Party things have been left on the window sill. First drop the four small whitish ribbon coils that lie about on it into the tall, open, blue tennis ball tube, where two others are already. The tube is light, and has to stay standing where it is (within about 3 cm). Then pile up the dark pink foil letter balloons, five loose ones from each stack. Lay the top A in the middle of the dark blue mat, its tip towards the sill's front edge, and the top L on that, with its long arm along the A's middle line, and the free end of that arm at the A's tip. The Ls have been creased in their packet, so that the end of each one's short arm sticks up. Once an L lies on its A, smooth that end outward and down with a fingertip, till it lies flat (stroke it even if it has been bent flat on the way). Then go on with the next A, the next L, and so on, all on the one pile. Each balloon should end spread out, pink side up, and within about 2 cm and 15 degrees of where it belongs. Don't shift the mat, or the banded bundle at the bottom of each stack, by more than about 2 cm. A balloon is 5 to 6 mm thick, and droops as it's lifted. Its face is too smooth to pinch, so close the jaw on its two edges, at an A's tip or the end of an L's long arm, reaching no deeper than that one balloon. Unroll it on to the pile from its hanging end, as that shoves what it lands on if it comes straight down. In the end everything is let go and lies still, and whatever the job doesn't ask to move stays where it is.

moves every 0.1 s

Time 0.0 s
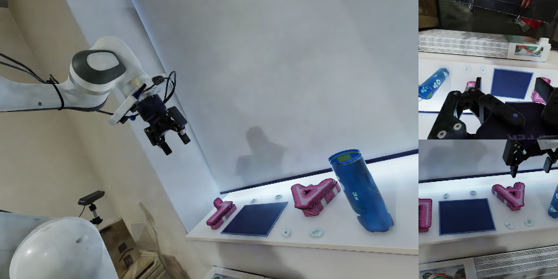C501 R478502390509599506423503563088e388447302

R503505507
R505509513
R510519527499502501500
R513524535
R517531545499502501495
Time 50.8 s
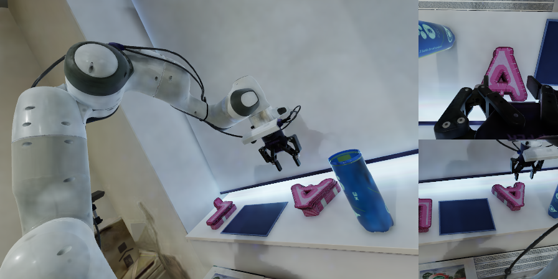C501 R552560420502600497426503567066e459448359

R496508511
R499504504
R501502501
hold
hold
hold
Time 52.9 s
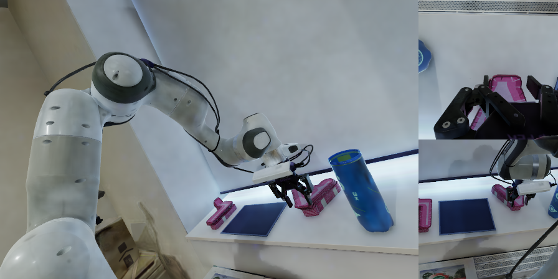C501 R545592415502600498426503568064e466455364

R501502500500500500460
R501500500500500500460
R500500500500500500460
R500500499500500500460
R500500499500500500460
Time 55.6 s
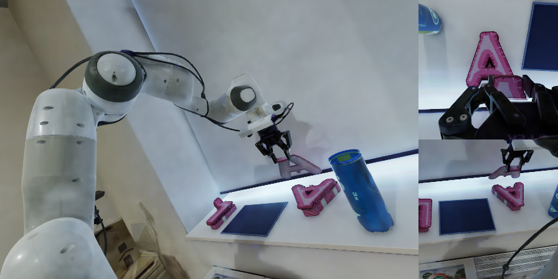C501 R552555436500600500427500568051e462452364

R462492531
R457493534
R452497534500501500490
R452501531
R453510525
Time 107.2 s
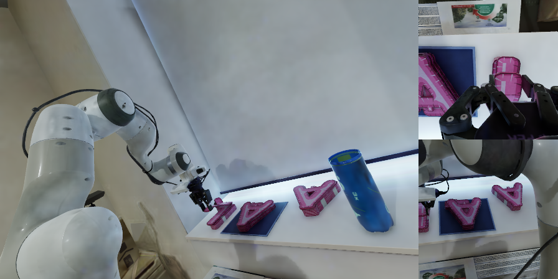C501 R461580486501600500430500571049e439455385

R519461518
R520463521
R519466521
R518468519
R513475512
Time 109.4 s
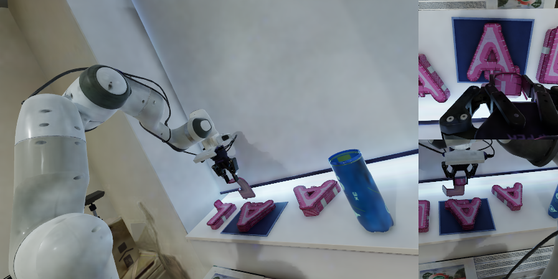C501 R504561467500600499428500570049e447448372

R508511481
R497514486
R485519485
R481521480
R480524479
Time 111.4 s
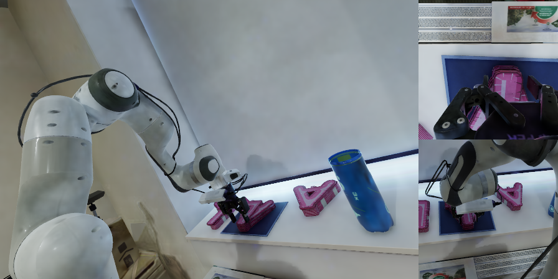C501 R491597448500600500428500569067e449451375

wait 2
R500492501
R501484501
R507480511500500500460
R512482520500500500460
R520487534500500501460
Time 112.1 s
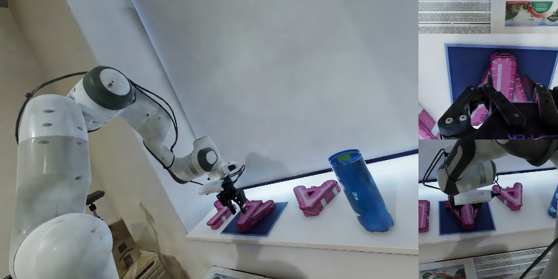C501 R495588454500600500428500569049e449450374

R525488541500500501460
R527492547500500501460
R524497546499500500465
R518505542499500500475
R516508538499500500484
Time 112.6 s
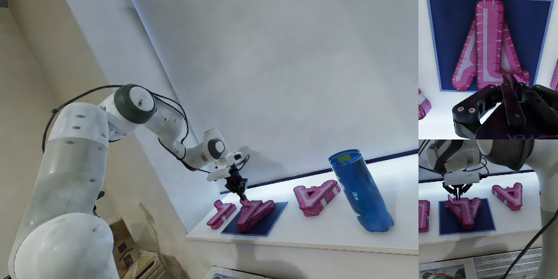C501 R506586476499600500428499569004e455461384

R508510525500500500493
R500510516
R492512510
R491513511
R493515510
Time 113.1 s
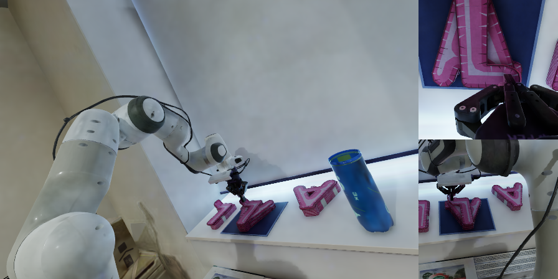C501 R504592484499600500427499569001e456468390

R495514508
R494509508
R494506509
R493503509
R494502509
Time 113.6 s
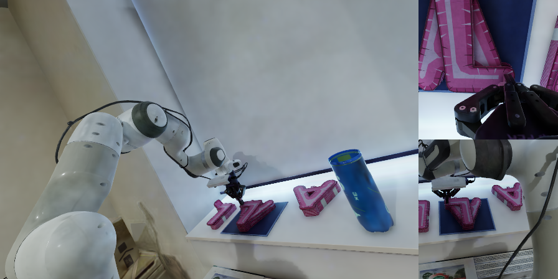C501 R500595488499600501427499569001e455471393

R495496506
R497490505
R498483503
R499479502
R499488501
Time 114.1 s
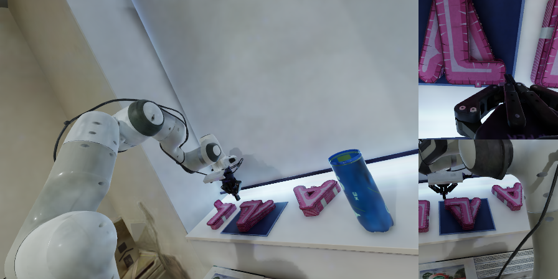C501 R499588490500600500427499569001e454469392

R499498500
R500504500
R500502501
hold
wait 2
R505500494
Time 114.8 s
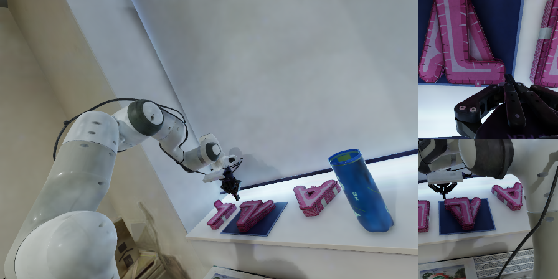C501 R499588489500600500428500569001e454468391

R509499488
R519497475500500500514
R524495468500499500509
R531494459500498500516
R533494455500498500507
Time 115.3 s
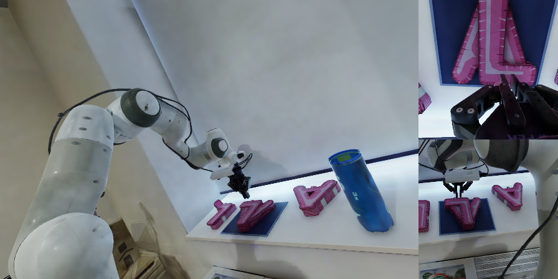C501 R511586474500600499427500568016e457463385

R535493451500499500517
R535493451501499500510
R535493453501498500517
R535494453500498501510
R535493453500498501518
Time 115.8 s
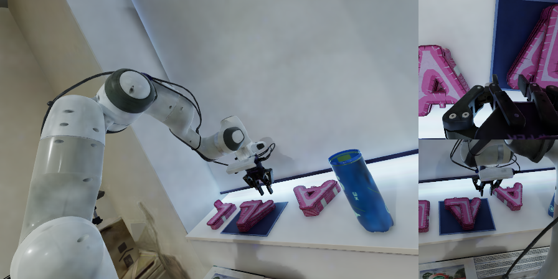C501 R531583449500600500425500567039e461456373

R535493453500498500510
R534493453500498500518
R533494455501498500510
R529495462501499501515
R524495467500499501506
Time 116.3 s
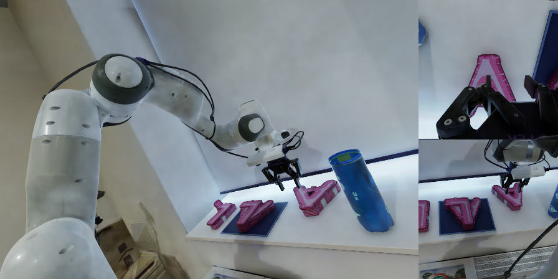C501 R548580426500600500424500565062e465454365

R514496480500499500508
R510497487
R503499494
R501500498
hold
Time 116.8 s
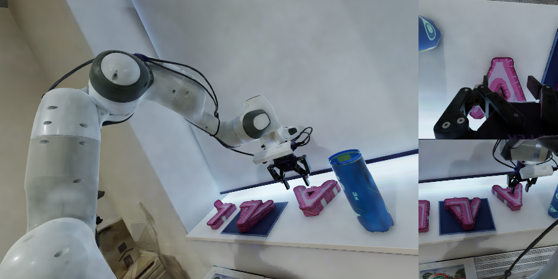C501 R552579421500600500424500565067e466454363

hold
hold
hold
R498506498
R497512497
R495523494
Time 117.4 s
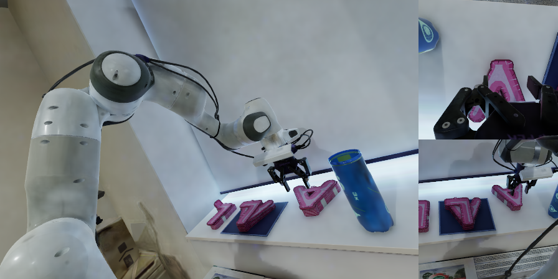C501 R551582420500600500424500565067e467454363

R494529493
R496530494
R498527498
R500518500
R500512500
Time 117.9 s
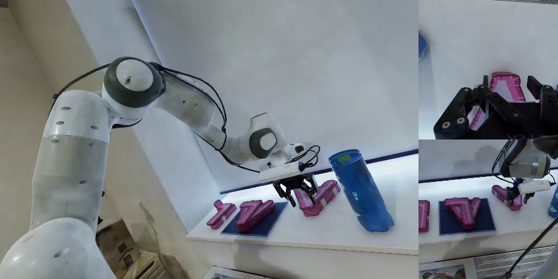C501 R549595418500600500424500565067e470458365

R501507501
R501507501
R501505501500500500460
R501502500500500500460
R500500500500500500460
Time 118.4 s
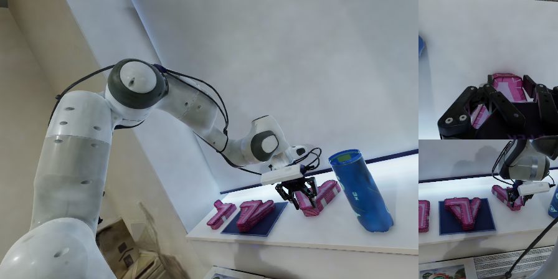C501 R549597418500600500424500565053e471460366

R500500500500500500460
R499500500500500501460
R499500500500500501460
R500494501500499500460
R502487502
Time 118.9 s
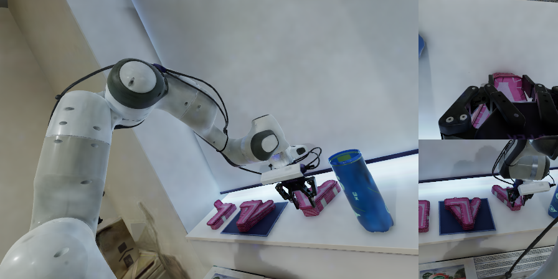C501 R550595419500600500423500564051e471459366

R503474504
R503467505
R508461510
R511460514
R516463519
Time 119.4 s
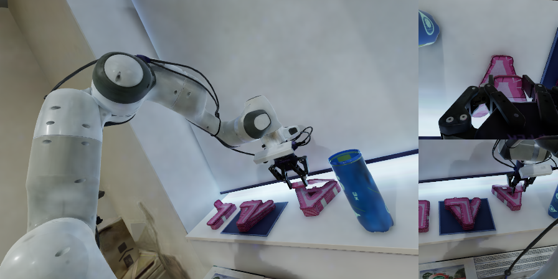C501 R554577424500600501423500564051e467455364

R518465522
R518469521
R517471518
R511477511
R507482507
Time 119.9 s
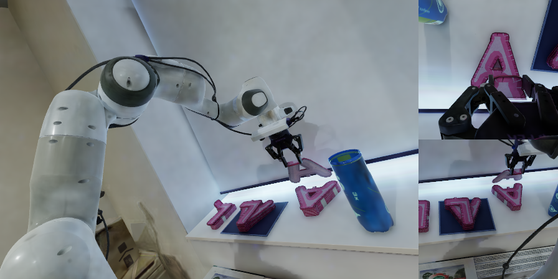C501 R561562433500600501423500564051e468457366

R502492502
R501498501
hold
hold
hold
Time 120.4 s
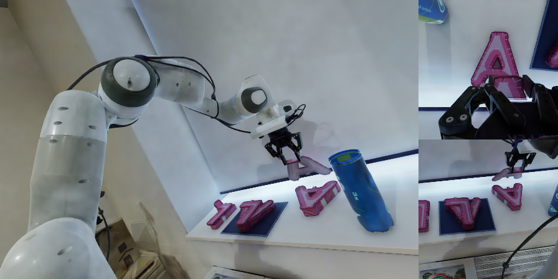C501 R561561433500600500423500564051e468457366

hold
hold
hold
hold
R494500503
R487500506500501500490
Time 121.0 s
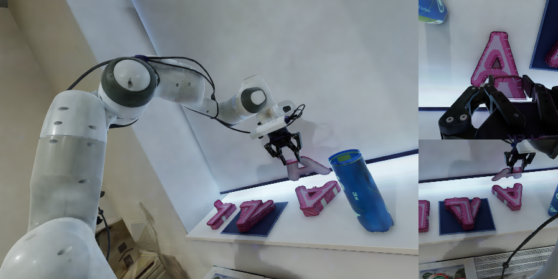C501 R560561434500600500423500564051e467456366

R472500511
R463500514500501500490
R452501519500502500490
R448502521
R444502522500502500490
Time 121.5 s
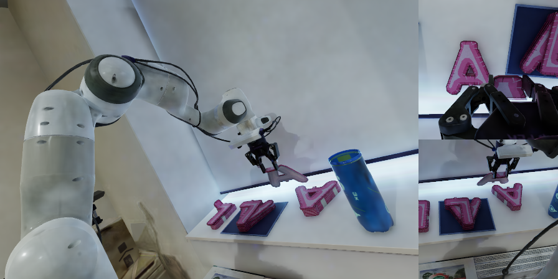C501 R538561444499600500425499566051e458451366

R444501522
R445500521500502499490
R445501522
R448502520500502500490
R453502518
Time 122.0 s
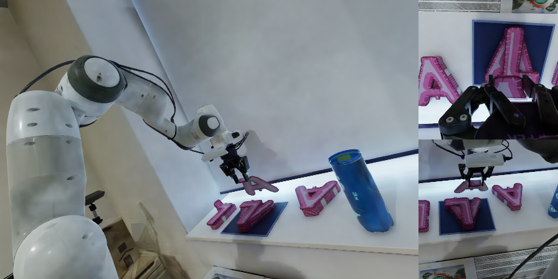C501 R510562456499600500427499568051e448446367

R466505510500502500490
R473508505
R483516495
R487521489
R487525483
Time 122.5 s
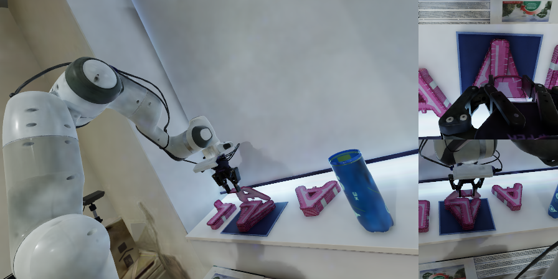C501 R498569456499600500428499569051e445445367

R484526481
R484528483
R486530485
R490532489
R493533492
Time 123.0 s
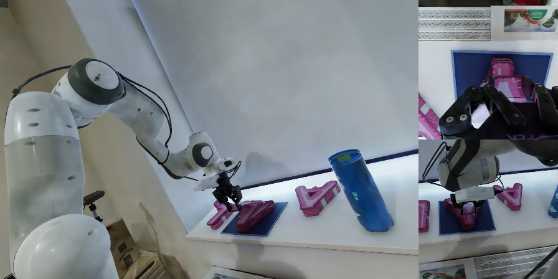C501 R491585449499600500428499569051e446446368

R496529495
R498525496
R499517497
R500514498
R500506499500500499515
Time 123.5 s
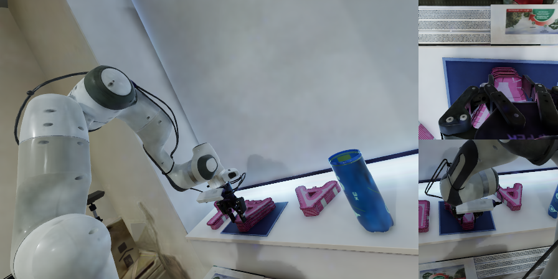C501 R490595448499600500428499569051e449449373

R501502499500500499515
R501499499499500500515
R501499498499500500509
R501499498
hold
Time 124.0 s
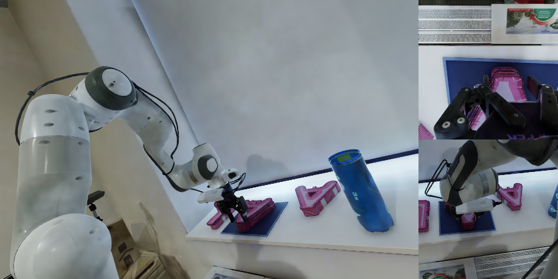C501 R490595448500600500428500569066e449450373

hold
hold
hold
R499493500
R499485500
R493476507
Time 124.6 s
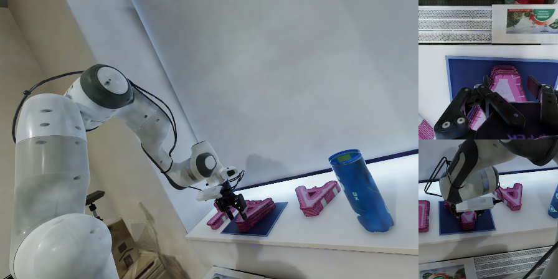C501 R490591448501600500428500569067e447448372

R487474514
R476482528500502501500
R471491536
R466495545500502501500
R465494548500503500500
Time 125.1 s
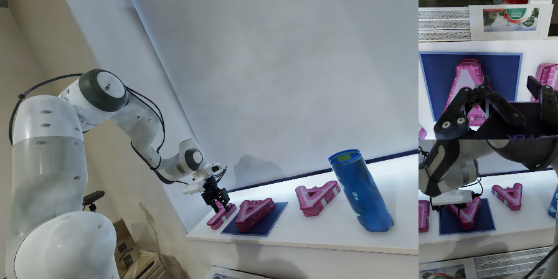C501 R476583465500600501429499571067e442448375

R466492547
R465493545499502500500
R471495539
R477496534499502500500
R486498522
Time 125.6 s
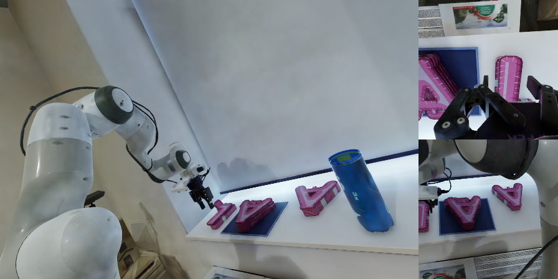C501 R460580485500600500432500573067e439453384

R490499515
R497500506
R499500502
hold
hold
R498506499
